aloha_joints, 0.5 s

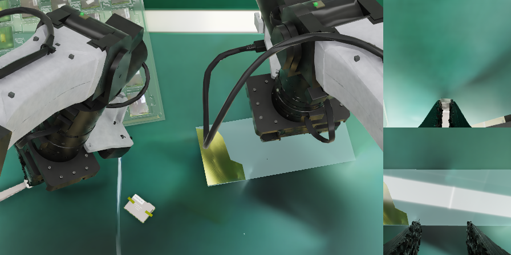R joints 17 95 65 -60 0 7, 271 -145 62, -1 0 -100, 16 -99 0, 41. L joints -29 109 66 -70 -13 30, 223 152 22, -22 39 -90, -88 -47 1, 9. Camera -7 3 854, 33 -4 -94, -2 -100 4
[-0.500, 1.906, 1.155, -1.219, -0.230, 0.519, 0.09, 0.305, 1.662, 1.130, -1.040, -0.003, 0.131, 0.44]

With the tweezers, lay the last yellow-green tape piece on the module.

[-0.499, 1.908, 1.141, -1.177, -0.226, 0.513, 0.38, 0.305, 1.662, 1.130, -1.040, -0.003, 0.131, 0.44]
